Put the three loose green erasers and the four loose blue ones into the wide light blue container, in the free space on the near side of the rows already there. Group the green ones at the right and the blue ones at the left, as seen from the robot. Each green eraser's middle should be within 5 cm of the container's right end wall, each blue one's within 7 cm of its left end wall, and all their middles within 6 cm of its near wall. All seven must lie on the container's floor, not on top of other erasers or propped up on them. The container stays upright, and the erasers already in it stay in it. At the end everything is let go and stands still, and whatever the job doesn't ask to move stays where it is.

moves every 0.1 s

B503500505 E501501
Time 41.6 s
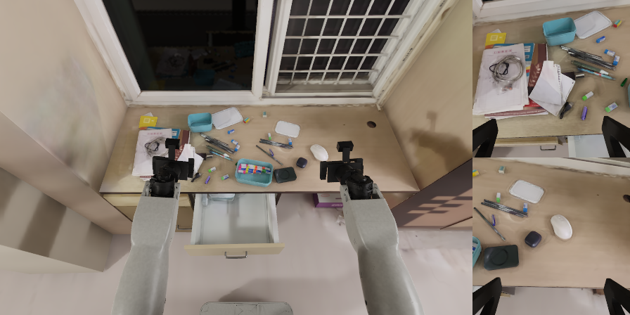C558 R589679360509561579599486499089e578648209 L445678362495561579599512497089e450649210 E500558

R500498501 L497494503 B505499511
R500498501 L497494503 B508499516
R500499502 L498495502 B510498518
R500499502 L498497501 B511497519
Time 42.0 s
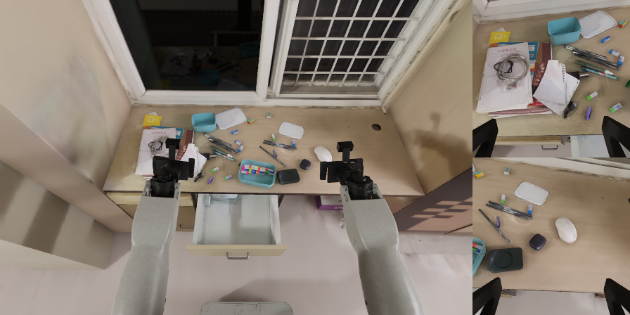C558 R588680361509561579599486500089e578648209 L445678362495561579599512498089e450649210 E500558

R501498502 L499498501 B511497519
B511497519
B511497519
B511497519
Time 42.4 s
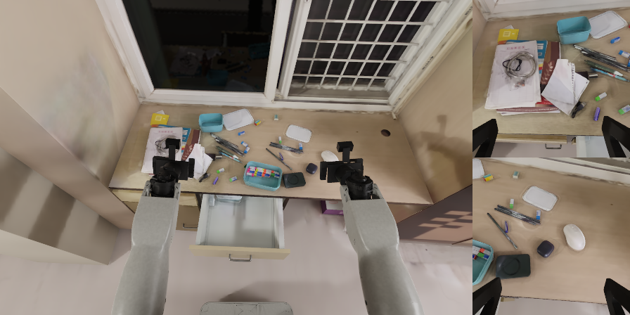C557 R592682367509561579599486500089e583651216 L449680368494561579599512498089e455651216 E500558

B511497519
B511497519
B511497519
B511497519
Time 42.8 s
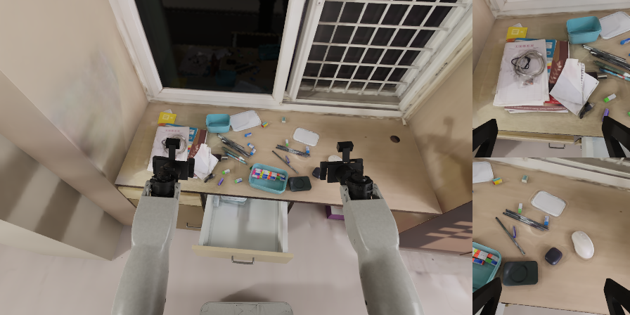C557 R592681365509561579599486500089e582650213 L449679366495561579599512498089e454650214 E500558

B511497519
B512497518
B512497518
B512497519
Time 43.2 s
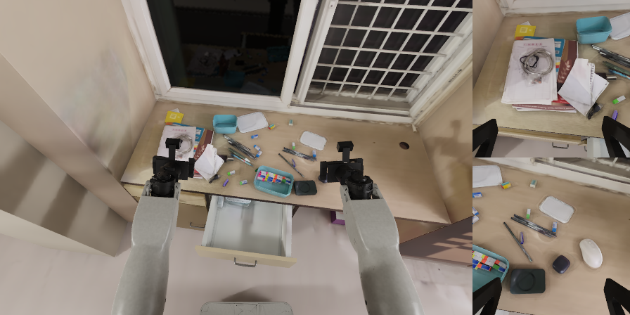C557 R590682365508561579599486501089e582650214 L447680364493561579599512499089e454651212 E500558

B511497519
B511497519
B511497519
B511497519
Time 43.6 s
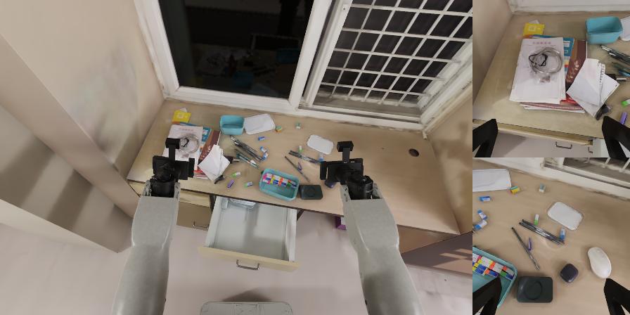C557 R589682363510561579599486499089e578651211 L445680365495561579599512497089e450651213 E500558

B511497519
B511497519
B511497519
B511497519
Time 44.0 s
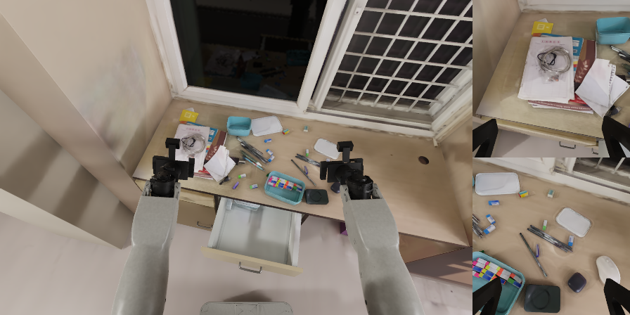C557 R588679362510561579599486499089e577648211 L445677364495561579599512497089e449648212 E500558

B511497519
B511497519
B511497518
B511497518
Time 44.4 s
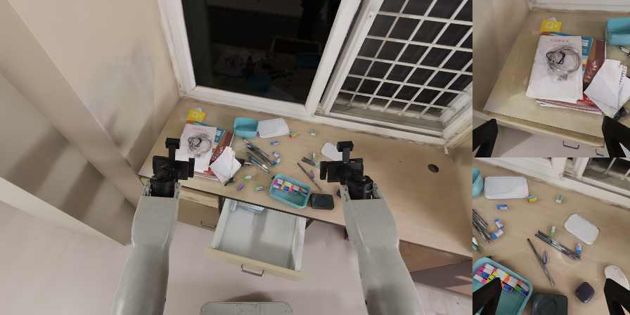C557 R589682363509561579599486500089e580651211 L446680363494561579599512498089e452651211 E500558

B511497519
B511497519
B511498519
B511498519
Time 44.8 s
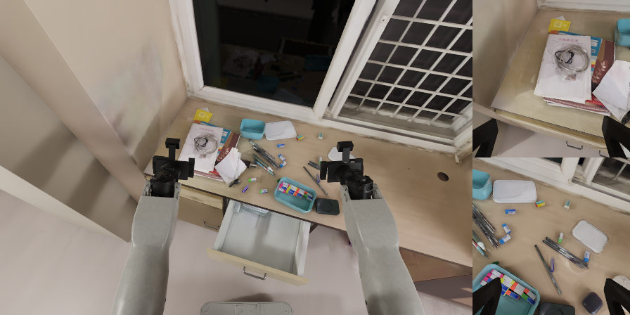C557 R590682364509561579599486499089e580651212 L447680365495561579599512497089e452651213 E500558

B511498519
B511498519
B511498519
B511498519
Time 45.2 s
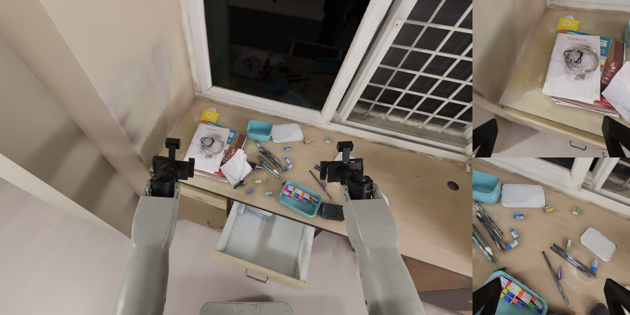C557 R588681360508561579599486500089e579650209 L445679360494561579599512498089e452650209 E500558

B512498519
B512499519
B512499518
B512499519
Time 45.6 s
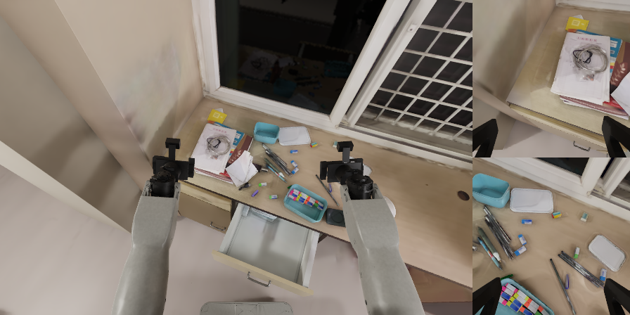C557 R589681360509561579599486500089e579650208 L446679360494561579599512498089e452650209 E500558

B511498519
B511498519
B511498519
B512498519
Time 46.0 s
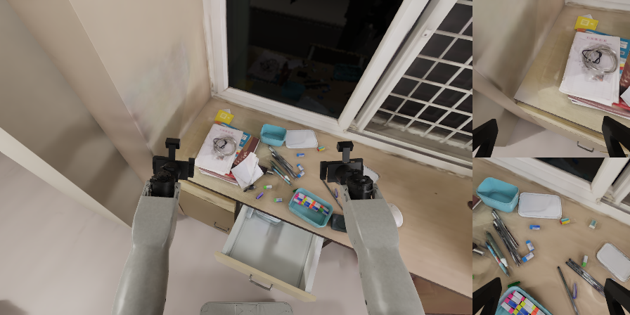C558 R588688361509561579599486500089e579657210 L445686362494561579599512498089e451657210 E500558

B512498519
B512498519
B511498519
B511499519
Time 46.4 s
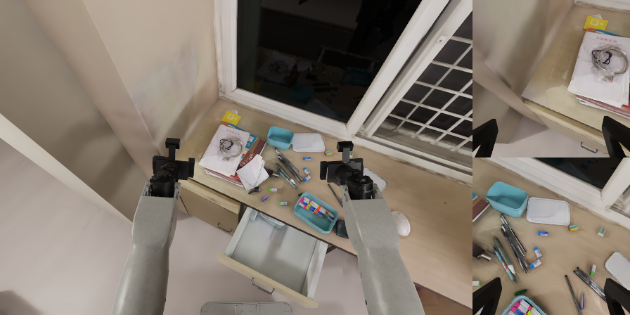C558 R590683362509561579599486500089e581652211 L447682363494561579599512498089e453653211 E500558

B511499518
B512499518
B512498519
B512498519
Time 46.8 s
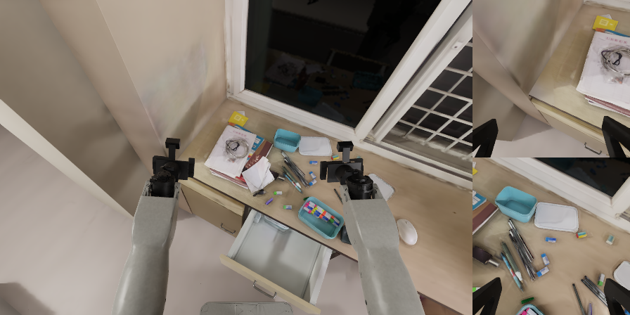C557 R590680369509561579599486499089e580649218 L447678371495561579599512497089e452649219 E500558

B511498519
B511498519
B511498519
B512498519
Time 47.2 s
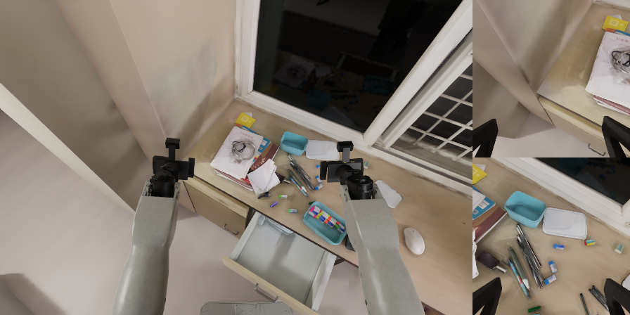C557 R592682364509561579599486500089e582651212 L449681365495561579599512498089e454651213 E500558

B512498519
B512498519
B512498518
B511498519
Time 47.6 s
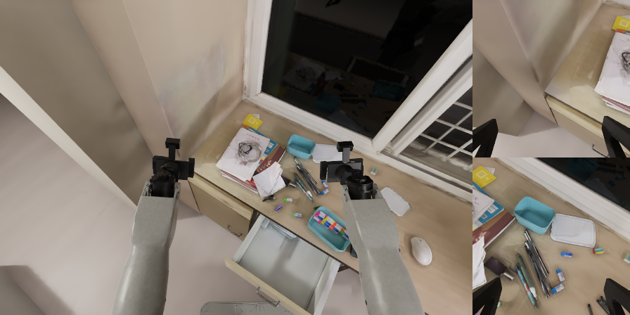C557 R589681362509561579599486500089e580650210 L446679362494561579599512498089e452650210 E500558

B511498519
B511498519
B512498519
B512498519
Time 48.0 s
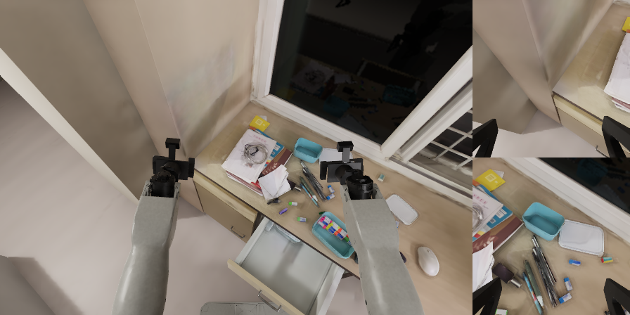C557 R588684360510561578599486498089e576653209 L445682363496561579599512496089e449653211 E500558

B512498519
B512498519
B511498519
B511498519
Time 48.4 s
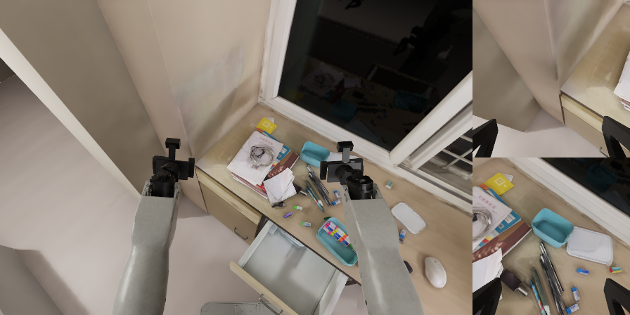C557 R584681364509561579599486500089e575650212 L441679364494561579599512498089e447650212 E500558

B511498518
B509499513
B506499507
hold
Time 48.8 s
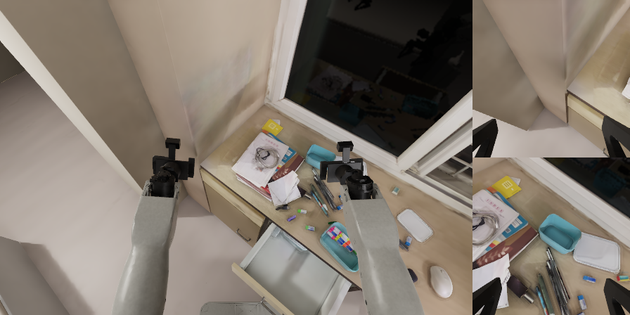C558 R595681359509561579599486500089e586650208 L452679360494561579599512498089e458650208 E500558

hold
hold
hold
E215497
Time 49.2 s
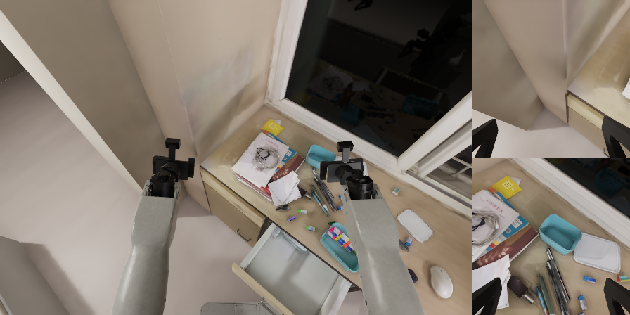C558 R595681359509561579599486500089e586650208 L452679360494561579599512498089e458650208 E494558

E215497
E252499
E325499
E397499
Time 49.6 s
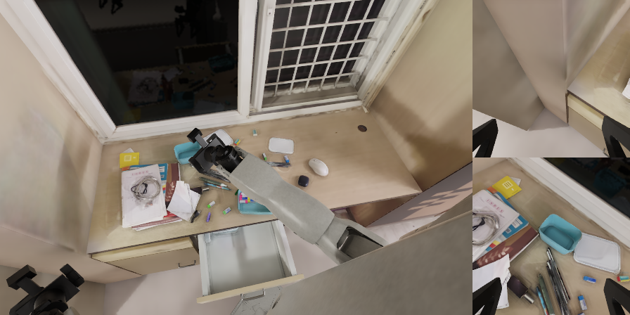C557 R464680376445561557564486576089e574649271 L371678267436561547565512575089e491649174 E449558

E467499
hold
hold
R500507500e500507500 L500507500e500507500
R500514499e500514500 L500514500e500514500
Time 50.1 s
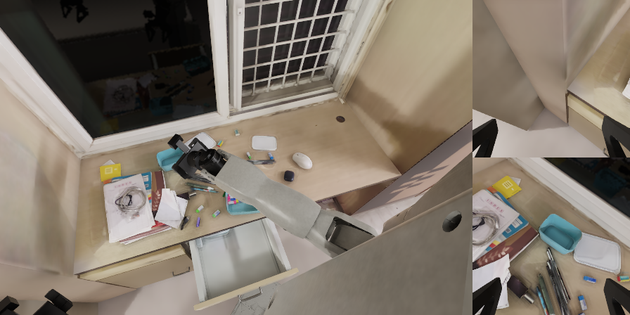C558 R450685368440561551555486582089e571654276 L370683249431561539557512581089e499654170 E443558

R500520500e500520500 L500520499e500520500
R500522500e500522500 L500522500e500522500
R500522500e500522500 L500523500e500522500
R500522500e500522500 L500523500e500522500
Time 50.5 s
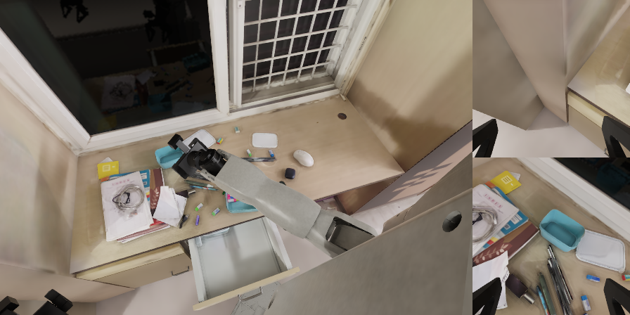C557 R453680365439561551555486582089e574649273 L373678246431561539557512581089e503649167 E443558

R500522500e500523500 L500522500e500523500
R500523499e500523500 L500522500e500523500
R500523500e500523500 L500523500e500523500
R500522500e500522500 L500523500e500522500
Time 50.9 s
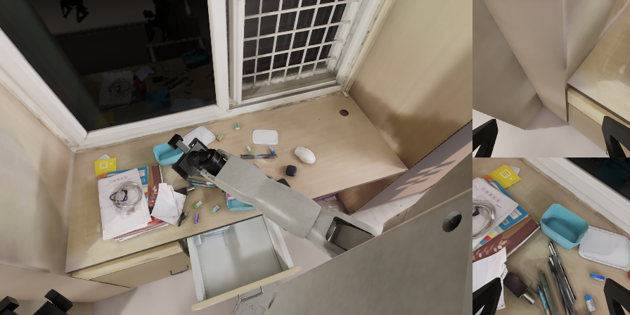C557 R452684368439561551555486583089e573652276 L372682248431561539556512582089e502653170 E443558

R500522500e500522500 L500523500e500522500
R500522500e500523500 L500522500e500523500
R500522500e500523500 L500522500e500523500
R500523500e500523500 L500523500e500523500
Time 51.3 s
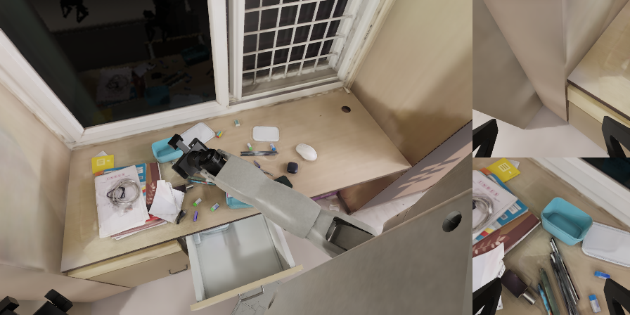C558 R450684369439561551555486582089e571653277 L370682249431561539557512581089e499653170 E443558

R500523500e500522500 L500523500e500522500
R500522500e500522500 L500522500e500522500
R500522500e500523500 L500522500e500522500
R500523500e500523500 L500523500e500523500
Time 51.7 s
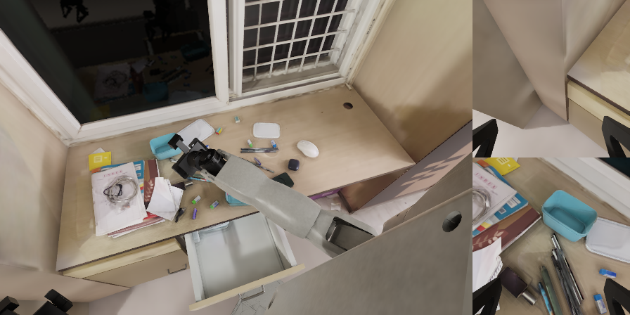C557 R450682367440561551555486582089e571651275 L370680248431561539557512581089e499651168 E443558

R500522500e500523500 L500523500e500523500
R500522500e500523500 L500522500e500523500
R500522500e500522500 L500522500e500522500
R500522500e500522500 L500522500e500522500
